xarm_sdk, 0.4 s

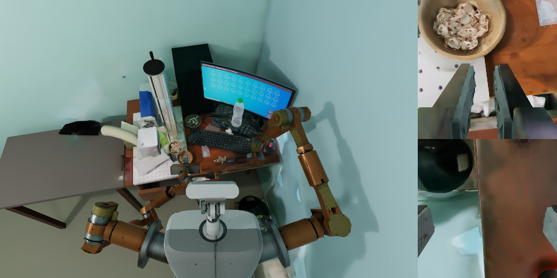R 493 -264 65, 1 -1 -100, 99 13 0, 57. L 433 143 138, 59 1 -81, 4 -100 1, 9. Camera -165 -5 1384, 53 2 -85, -1 -100 -2
right.set_servo_cartesian([492.5, -264.5, 65.0, 179.8, 0.5, 97.4])
right.set_gripper_position(582)
left.set_servo_cartesian([432.5, 143.4, 138.0, 179.1, -36.1, 2.8])
left.set_gripper_position(91)

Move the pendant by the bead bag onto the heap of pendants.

right.set_servo_cartesian([505.7, -195.0, 53.7, 179.5, -1.6, 97.9])
right.set_gripper_position(579)
left.set_servo_cartesian([432.5, 143.5, 137.9, 179.2, -36.2, 2.8])
left.set_gripper_position(89)
